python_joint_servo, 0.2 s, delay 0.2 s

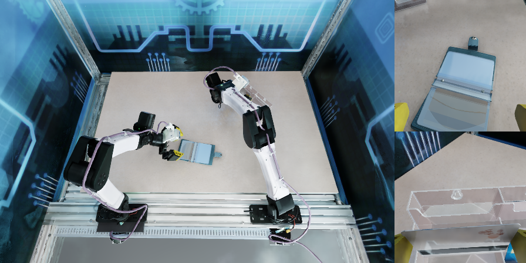R joints 25 144 122 -47 61 65, 552 -211 99, 52 -72 -46, -81 -59 1, 85. L joints -18 93 42 -5 54 50, 273 78 87, 6 -86 -51, -100 -8 1, 93. Camera -159 -6 953, 50 1 -87, 1 -100 -1
right.servo_j([0.436, 2.516, 2.136, -0.815, 1.066, 1.136])
right.gripper.move(0.085)
left.servo_j([-0.309, 1.624, 0.728, -0.090, 0.934, 0.874])
left.gripper.move(0.093)

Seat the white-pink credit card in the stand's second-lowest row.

right.servo_j([0.440, 2.524, 2.134, -0.777, 1.081, 1.131])
right.gripper.move(0.074)
